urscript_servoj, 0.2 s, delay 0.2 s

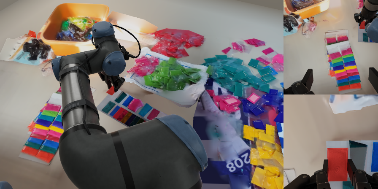R joints -44 -148 -46 -76 90 52, 680 200 46, 0 0 -100, -11 -99 0, 33. L joints -45 -53 -110 -83 71 41, 373 373 437, 50 3 -87, 0 -100 -4, 88. Camera 196 -186 770, 55 27 -79, 44 -90 0
servoj([-0.7745, -2.5803, -0.7985, -1.3311, 1.5717, 0.9002]) # right
rq_move(160) # right
servoj([-0.7843, -0.9174, -1.9281, -1.4568, 1.2321, 0.7184]) # left
rq_move(0) # left

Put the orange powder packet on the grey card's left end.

servoj([-0.7747, -2.5966, -0.8190, -1.2952, 1.5712, 0.8992]) # right
rq_move(255) # right
